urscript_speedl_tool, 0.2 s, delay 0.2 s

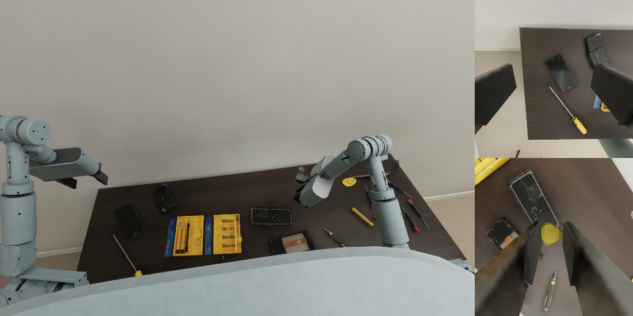R 215 704 384, -23 96 13, 51 0 86, 23. L -471 606 382, -2 98 21, 99 -1 14, 88. Base. Head -9 52. Camera 864, 0 79 62, 100 0 0

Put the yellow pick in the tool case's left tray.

speedl(in_tool([0.307, -0.235, 0.224, 0.22, 0.02, 0.08]), a=5) # right
rq_move(198) # right
speedl(in_tool([0.000, 0.000, 0.000, 0.00, 0.00, 0.00]), a=5) # left
rq_move(3) # left
set_base([0.000, 0.000, 0.00])
set_head([0.00, 0.00])
